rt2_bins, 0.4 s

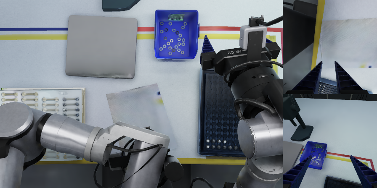R 440 -218 226, 79 12 -60, 15 -99 -1, 103. L 141 -35 72, -10 0 -99, 97 23 -10, 34. Camera 288 -23 848, 2 2 -100, 0 -100 -2

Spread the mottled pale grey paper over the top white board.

0 128 128 128 128 128 128 0 113 130 108 128 128 132 172
